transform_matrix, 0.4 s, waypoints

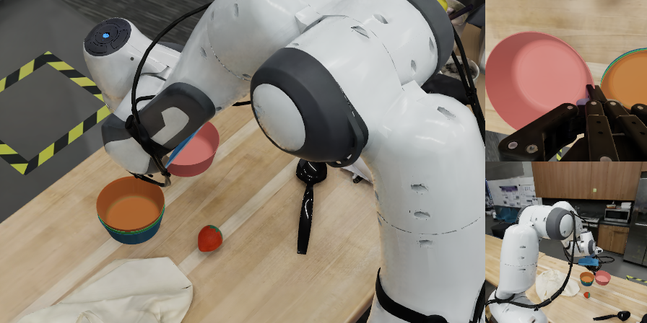R 570 -118 138, 2 -24 -97, -1 97 -24, 2. Camera -100 472 1157, 42 -50 -76, -77 -64 0
matrix: -1.000 -0.009 0.019 0.570 -0.013 0.971 -0.241 -0.118 -0.016 -0.241 -0.970 0.138; gripper: 0.002

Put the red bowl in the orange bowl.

matrix: -1.000 -0.004 -0.001 0.592 -0.004 0.976 -0.218 -0.007 0.002 -0.218 -0.976 0.129; gripper: 0.000
